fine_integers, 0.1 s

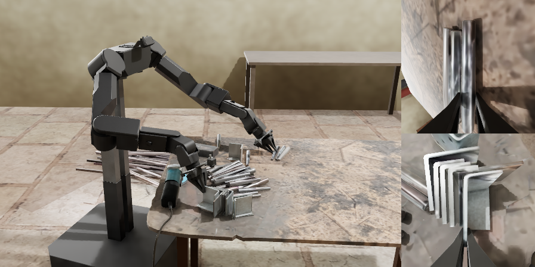R 515 -416 69, 47 -14 -87, -27 -96 1, 3. L 676 177 19, 68 0 -73, -73 3 -68, 19. Camera 969 -1739 804, -31 89 -34, 94 33 0
51459,-41564,6929,29398,-4072,7703,336,67579,17747,1858,-17587,18098,-6927,1928

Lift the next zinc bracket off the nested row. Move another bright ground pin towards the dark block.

51137,-41866,10609,29330,-3968,7806,0,66760,18214,3803,-17674,17920,-7099,0
